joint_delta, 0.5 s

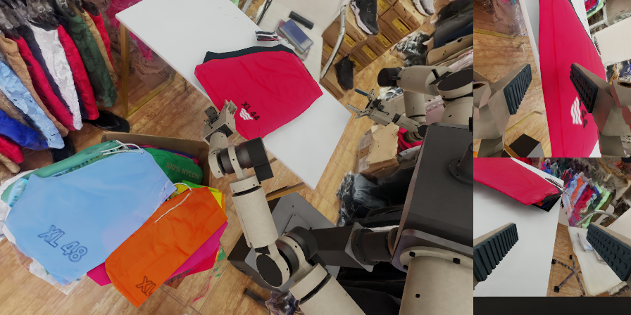R joints -30 46 -51 -119 100 -122 -82, 222 -450 285, 94 1 -34, 13 -93 34, 76. L joints -23 111 -69 -34 -50 58 -17, 587 25 264, 31 -78 -55, -23 -62 75, 45. Camera 516 493 914, -9 -49 -87, -75 -53 38

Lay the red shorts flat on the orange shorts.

L485498408603407468611501
